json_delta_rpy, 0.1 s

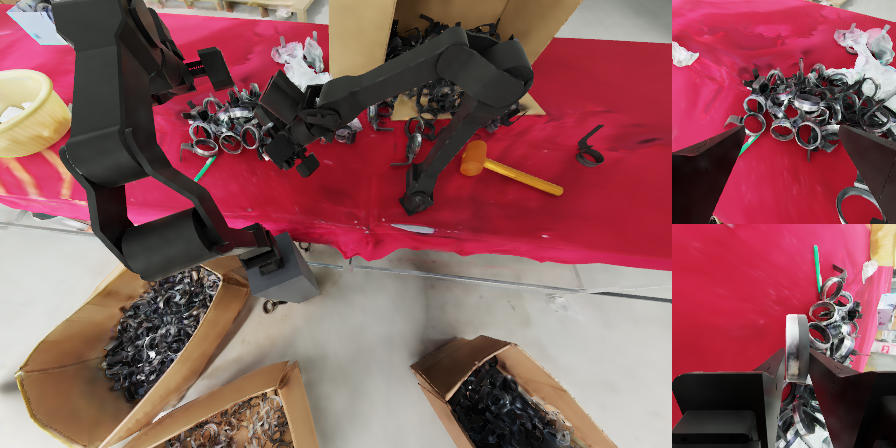R 251 97 135, 55 45 -70, 63 33 70, 16. L 354 229 270, 75 -1 -66, -1 -100 0, 86. Camera -187 109 546, 37 -16 -92, -39 -92 0

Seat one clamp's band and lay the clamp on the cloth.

{"right": {"position": {"x": -2.7, "y": 21.9, "z": -16.2}, "rotation": {"roll": -0.3, "pitch": -2.1, "yaw": 3.4}, "grip": 0.00}}
